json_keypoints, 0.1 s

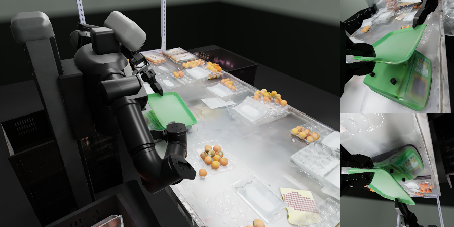R 317 -11 156, 38 81 -44, 15 42 89, 5. L 371 245 211, 34 -54 -77, -13 78 -61, 6. Camera -179 -940 919, 39 75 -54, 89 -46 0
{"right": {"points": [270.8, -108.6, 209.8, 314.9, -16.7, 145.3, 318.5, -6.2, 167.5]}, "left": {"points": [330.1, 309.9, 302.9, 369.7, 255.4, 202.8, 373.0, 235.1, 218.5]}}

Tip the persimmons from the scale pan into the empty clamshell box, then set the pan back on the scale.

{"right": {"points": [278.1, -73.2, 211.5, 328.5, 12.8, 144.0, 329.8, 23.1, 161.1]}, "left": {"points": [325.2, 353.2, 258.3, 373.8, 286.6, 170.5, 375.7, 272.5, 184.6]}}
